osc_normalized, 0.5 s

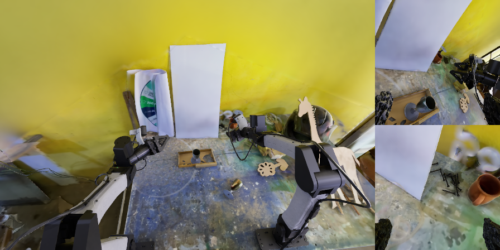R 504 -238 134, 73 32 -60, 47 -88 10, 93. L 386 160 251, 67 -73 -17, -43 -56 71, 93. Camera -59 71 810, 68 -5 -73, -9 -100 -2

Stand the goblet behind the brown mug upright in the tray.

[0.238, -0.232, -0.042, 0.096, -0.122, -0.161, -1.00, -0.060, -0.005, 0.033, 0.100, -0.241, 0.000, -1.00]
